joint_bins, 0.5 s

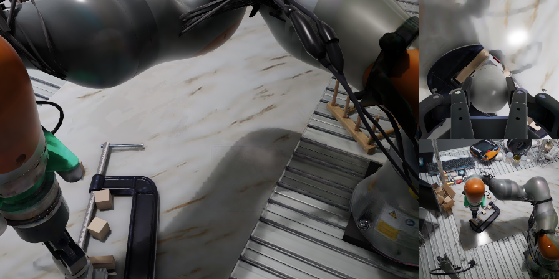R joints -2 85 96 -81 -86 97 8, 471 371 93, 0 0 -100, 95 -30 0, 46. Camera 82 549 750, 34 -57 -75, -89 -46 -5

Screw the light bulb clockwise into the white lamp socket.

128 127 128 128 129 128 128 230
